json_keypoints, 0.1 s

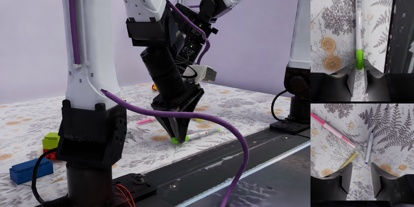R 283 -139 71, 34 34 -88, 67 -74 -2, 40. L 107 31 23, -9 -46 -88, -100 0 10, 14. Camera -381 498 258, 75 -62 -24, -63 -77 0
{"right": {"points": [242.0, -180.0, 175.6, 263.0, -117.3, 71.2, 303.3, -161.3, 69.9]}, "left": {"points": [117.3, 86.2, 128.9, 89.8, 31.3, 24.4, 123.4, 31.2, 21.1]}}

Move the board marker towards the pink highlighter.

{"right": {"points": [249.2, -184.9, 164.6, 278.9, -126.8, 59.4, 312.9, -176.9, 58.8]}, "left": {"points": [127.1, 77.4, 121.2, 117.1, 16.1, 18.0, 137.1, 16.2, 18.0]}}
